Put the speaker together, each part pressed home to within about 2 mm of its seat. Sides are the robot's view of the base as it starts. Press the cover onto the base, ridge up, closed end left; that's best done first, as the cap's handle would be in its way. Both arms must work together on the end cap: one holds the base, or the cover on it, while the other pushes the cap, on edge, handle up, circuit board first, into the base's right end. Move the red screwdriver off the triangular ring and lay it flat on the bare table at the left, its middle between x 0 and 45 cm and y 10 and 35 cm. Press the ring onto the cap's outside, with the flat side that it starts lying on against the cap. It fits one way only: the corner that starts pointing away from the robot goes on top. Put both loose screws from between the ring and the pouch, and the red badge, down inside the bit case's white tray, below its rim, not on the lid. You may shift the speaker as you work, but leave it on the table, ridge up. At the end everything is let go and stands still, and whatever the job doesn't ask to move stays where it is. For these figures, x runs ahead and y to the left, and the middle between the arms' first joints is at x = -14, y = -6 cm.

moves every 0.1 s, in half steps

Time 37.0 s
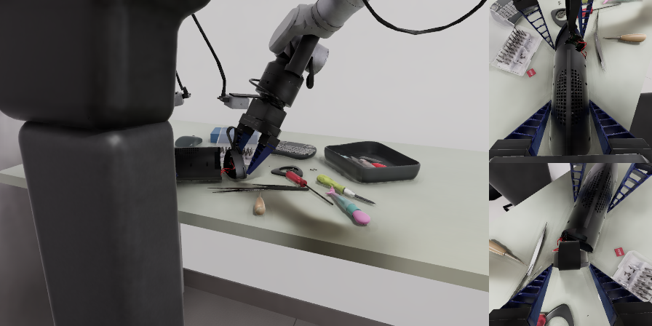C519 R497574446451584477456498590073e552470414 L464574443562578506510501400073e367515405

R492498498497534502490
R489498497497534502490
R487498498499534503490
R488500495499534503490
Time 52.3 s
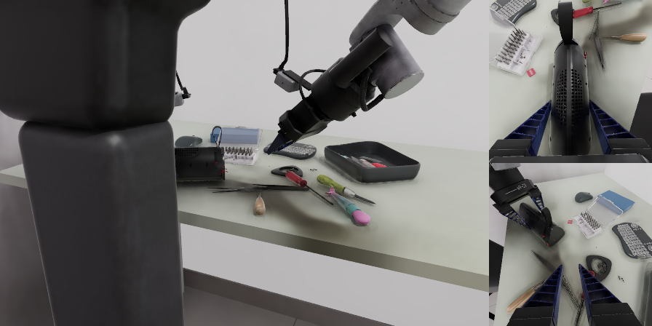C519 R515561438441563550565500576033e570464360 L464574443562579506510501400073e367515405

R544508480491534496500
R543510479490534494500
R539510480492532493500
R523504487494518497500
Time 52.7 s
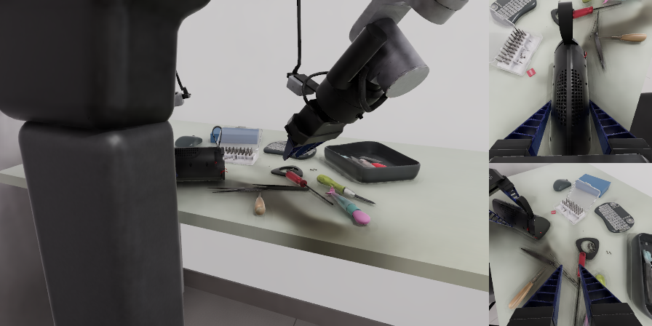C519 R524563433458569559582501557033e570458356 L464574443562579506510501400073e367515405

R518502492494516497500
R525502495495516496500
R520502491496514497500
R518502495498514497500
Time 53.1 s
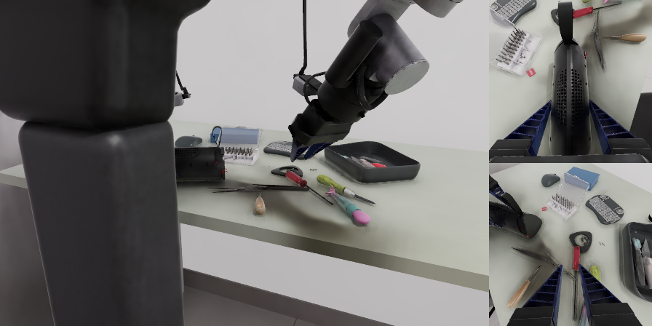C519 R528564433465571561587501549033e570456357 L464574443562579506510501400073e367515405

R512504493496512497500
R507500496
R511500499499504498500
R512502498499508498500
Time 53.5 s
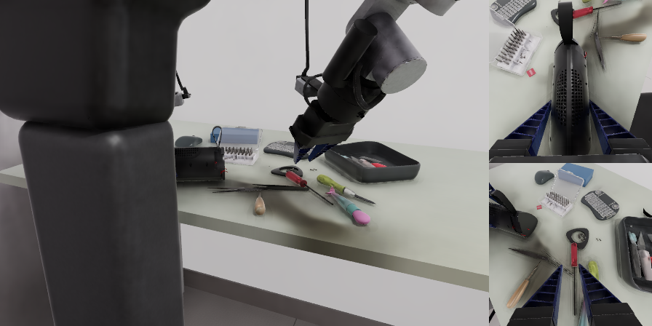C519 R530564431469573561590501544033e570455357 L464574443562579506510501400073e367515405

R513502495496510497500
R510502494497508499500
R507498501
R504500500
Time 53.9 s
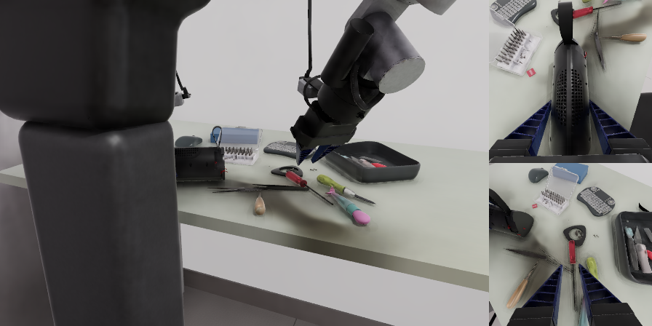C519 R531565430473574562592501539033e570455357 L464574443562579506510501400073e367515405

R504498503
R504498503
hold
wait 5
R500510504
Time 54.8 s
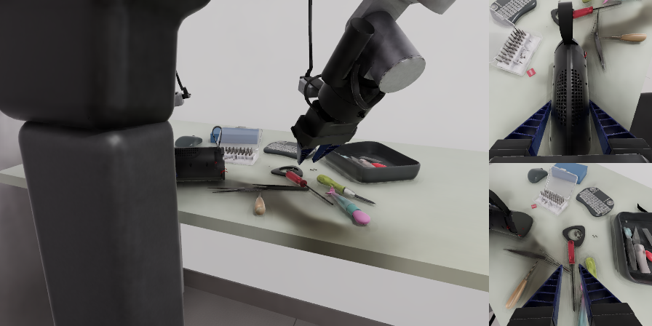C519 R532565431473574562592500539033e570455357 L464574443562579506510501400073e367515405

R499518507
R496530514500498500500
R497536515499496498500
R498528513
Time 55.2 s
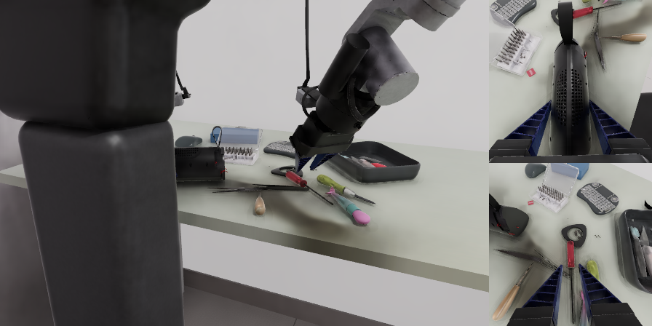C519 R531570433473574562591500540033e570459360 L464574443562579506510501400073e367515405

R499522510
R498522508
R498520508
R497514504
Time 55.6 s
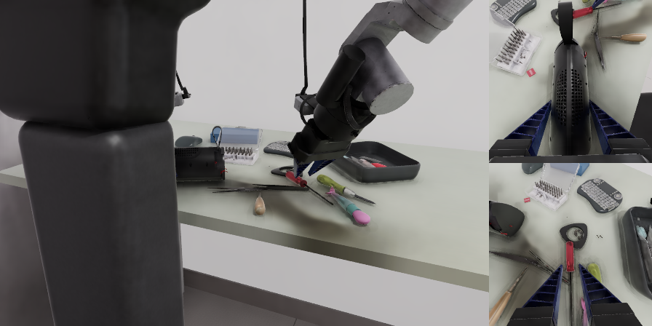C519 R531574435473574561591500541033e570463362 L464574443562579506510501400073e367515405

R499512503
R497512502
R497514502
R497512502
